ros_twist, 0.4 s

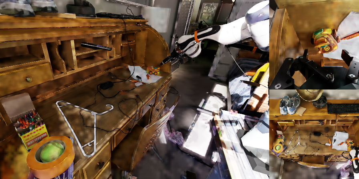R 477 -687 100, 63 -17 -76, 30 95 4, 80. Camera 369 458 445, 25 -84 -48, -94 -32 7

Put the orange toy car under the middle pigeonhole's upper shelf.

twist: {linear: {x: -0.007, y: -0.006, z: -0.005}, angular: {x: -0.07, y: -0.17, z: 0.31}}
gripper: {position: 0.083}
